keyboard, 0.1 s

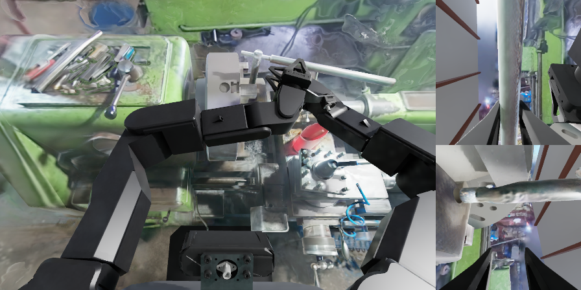R 167 534 484, -80 -3 60, 5 -100 2, 37. L 209 430 418, 35 0 94, 0 100 0, 20. Camera 547, 0 91 41, 100 0 0

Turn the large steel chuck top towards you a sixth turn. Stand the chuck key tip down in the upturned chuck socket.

L> f1 x20
